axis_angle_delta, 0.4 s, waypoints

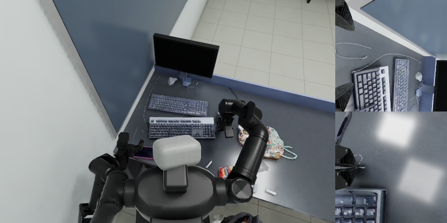R 509 -338 14, 8 0 -100, -3 100 -1, 1. L 380 234 184, 81 -12 -58, -14 -99 0, 92. Camera -163 20 1302, 55 0 -84, -1 -100 -1

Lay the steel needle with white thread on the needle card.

right position: 0.3 0.1 2.3; rotation: 0.63 -0.39 -0.67 0.6; gripper: 0.0
